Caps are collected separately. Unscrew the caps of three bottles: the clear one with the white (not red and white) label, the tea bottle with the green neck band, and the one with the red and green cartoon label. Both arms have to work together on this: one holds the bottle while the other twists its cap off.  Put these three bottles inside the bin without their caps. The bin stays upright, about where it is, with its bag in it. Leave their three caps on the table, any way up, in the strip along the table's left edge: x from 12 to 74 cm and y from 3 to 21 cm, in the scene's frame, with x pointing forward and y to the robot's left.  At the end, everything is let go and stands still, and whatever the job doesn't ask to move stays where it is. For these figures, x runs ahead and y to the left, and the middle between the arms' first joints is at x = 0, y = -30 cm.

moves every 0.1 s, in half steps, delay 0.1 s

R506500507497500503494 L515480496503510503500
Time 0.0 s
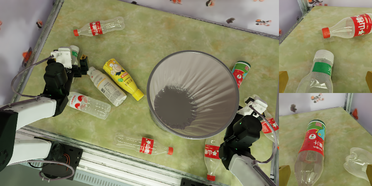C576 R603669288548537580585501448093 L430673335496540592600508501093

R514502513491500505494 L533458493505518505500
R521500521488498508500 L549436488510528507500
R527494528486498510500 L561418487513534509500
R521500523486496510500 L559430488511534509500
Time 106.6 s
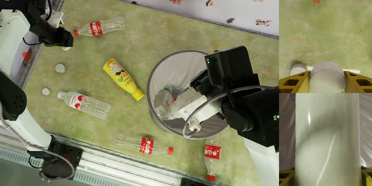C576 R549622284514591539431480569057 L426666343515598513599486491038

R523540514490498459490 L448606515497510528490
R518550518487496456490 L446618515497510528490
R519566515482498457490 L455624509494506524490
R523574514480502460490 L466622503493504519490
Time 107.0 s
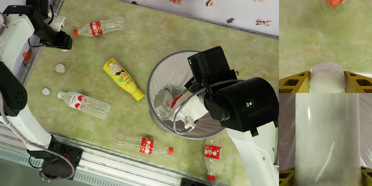C576 R549629285524591533427494568057 L421676347508598516599494485038

R527576513481504462490 L477614498494502514490
R524576510485506469490 L481590493493500512490
R521568509490508474490 L482568488493498510490
R521558507494508479490 L484550488491498511490
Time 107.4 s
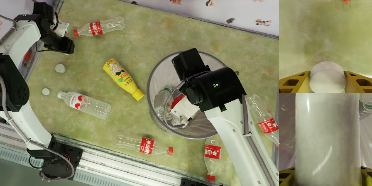C576 R551643285535592520428512568057 L419686348506598517598497483038

R517544510496508480490 L485548483489498512490
R517536510499506482490 L484548480488496510490
R517530508501506483490 L484548480488496510490
R518528505501506483490 L488544479488498508490
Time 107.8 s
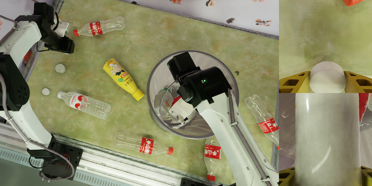C576 R551650284537592514430518569057 L419687349504598517599499483038

R518522505501504483490 L491528484491498507490
R517520508501504483490 L496510493
R517520508501504483490
R518520505501504483490
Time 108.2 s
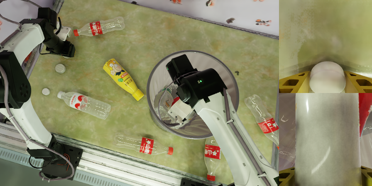C576 R551654284538592513432519570057 L417692346501599513599501483038

R518518505501504483490
R518512505501502483490
R516506506501502483490
R518504505501500483490
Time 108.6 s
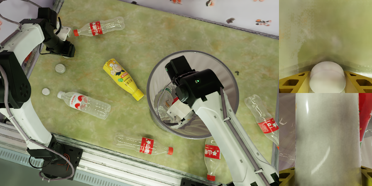C576 R551656284538592511433519571057 L417692346501599513599501484038

R518502505501500483490
R518502505501500483490
R518502505501500483490
R516502504502500485490
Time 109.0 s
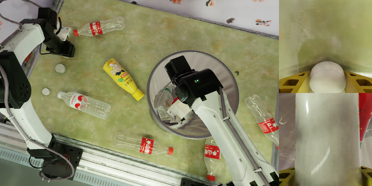C576 R552657284540591511433520571057 L417692346501599513599501483038

R513500503501500489490
R509496502502500493490
R504496501
hold
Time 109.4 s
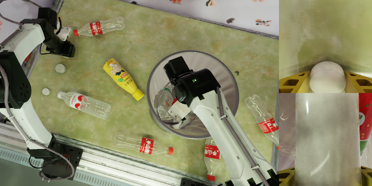C576 R553657285544589512434523572057 L417692346501599513599501484038

hold
hold
hold
R498500499498500501523 L500500500500500500518
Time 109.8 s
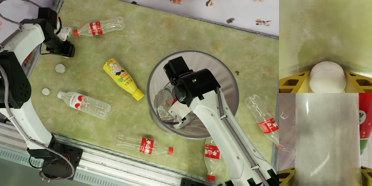C576 R554657285545588512434523572057 L417692346501599513599501484038

R499500498498500501523 L500500500500500500518
R499500498498500501515 L500498500500500500514
L506500498
L506500498
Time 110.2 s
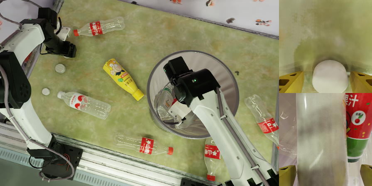C576 R554657285545588512434523572078 L417692346499599513599503484055

L506500500
R495472504 L504486499
R492446508 L504474499
R483418515509498510500 L502458501
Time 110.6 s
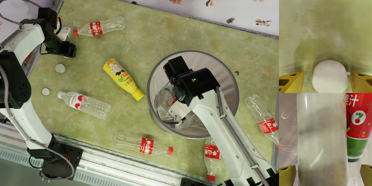C576 R553655285545588512434524572078 L417692346499599513599503484055

R482406511518496518500 L504442501
R484410501522494527500 L504422507
R482408495526494534500 L503404518508500498500
R483400490532492541500 L503394524513500496500
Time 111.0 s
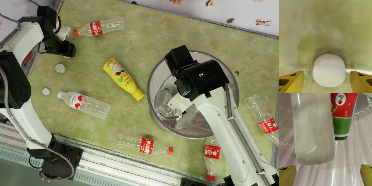C576 R551645289540590519433514573078 L417689346499599510599503484055

R477396494540492545500 L503396524514500498500
R479400498542492546500 L503400526516500498500
R475406501543492548500 L502406529516500498500
R473414499542490546500 L502410529516500498500
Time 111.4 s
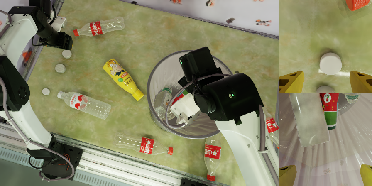C576 R549632286524591534431492572078 L417678350499599516599504484055

R470420496540490547500 L502410531518500497500
R468416497542488546500 L502412531518500497500
R468412497545488548500 L502416531518502497500
R467408495547490549500 L502420529518502497500
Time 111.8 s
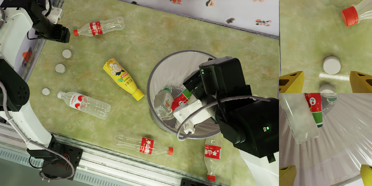C576 R546623283508588547432470567078 L417670354499597522599505484055

R467406495549490548500 L502426529518502497500
R466406497547490547500 L503432524516502498500
R466406499547492547500 L503434524516502498500
R473422506538494537500 L501446518514502498500
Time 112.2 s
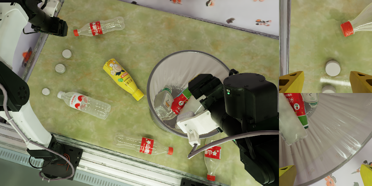C576 R543615280491580560437449559078 L417663358499596528599506485055

R480440510528494527500 L501458512510502497500
R483450515522496521500 L502466508508502498500
R487458514521498517500 L503466510508502498500
R489460513519498515500 L503466510508502498500
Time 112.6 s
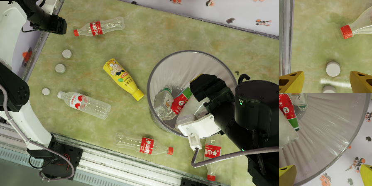C576 R542611279485575564440441555078 L417661358499596529599506485055

R491460513519498515500 L501466510510502497500
R493460510518498514500 L503472510508502498500
R494466508515498510500 L501482504
R495478505510498506500 L501482504
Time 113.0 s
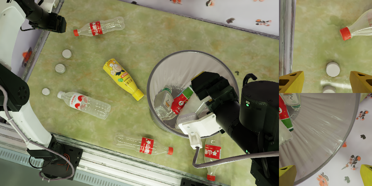C576 R541608280481571568443435551078 L417659359499595531599506485055

R497492505 L500488500
R499500504 L499494498
L498496499
R502504501
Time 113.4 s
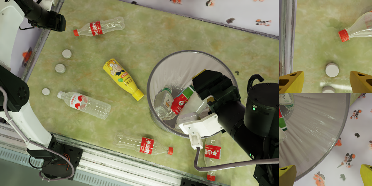C576 R540605281479568570444432548078 L417657360500595533599505484055

R502504501
R502504501
R500504500
hold
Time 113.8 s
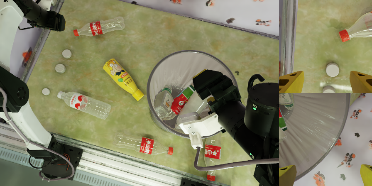C576 R540605281479568571444432548078 L417657360500594533599505484055

hold
hold
hold
hold
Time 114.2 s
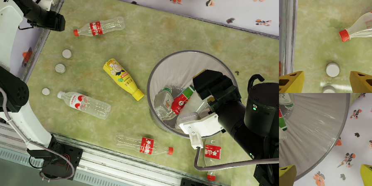C576 R540605281479568571444432548078 L417657360500594533599506484055

hold
hold
hold
hold
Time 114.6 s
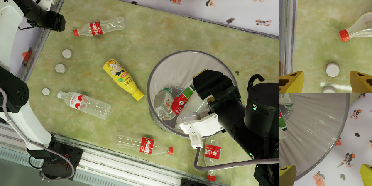C576 R540605281479568571444432548078 L417657360500594533599506484055

hold
hold
hold
hold
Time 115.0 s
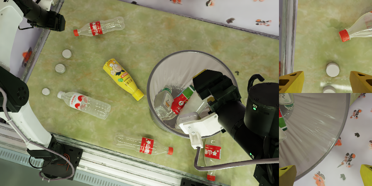C576 R540605281479568571444432548078 L417657360500594533599506484055

done
